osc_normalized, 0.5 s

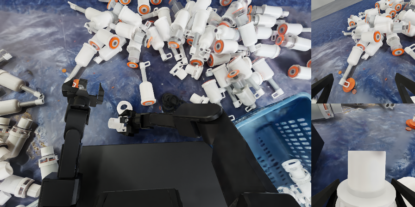R 297 119 72, 3 87 -50, 100 -2 1, 81. L 435 224 286, 92 0 -39, -12 -95 -29, 99. Camera 162 -11 955, 26 -6 -96, -4 -100 5

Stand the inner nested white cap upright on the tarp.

[-0.008, -0.156, -0.073, 0.002, 0.001, 0.000, -0.58, 0.000, 0.000, 0.000, 0.000, 0.000, 0.000, -0.99]
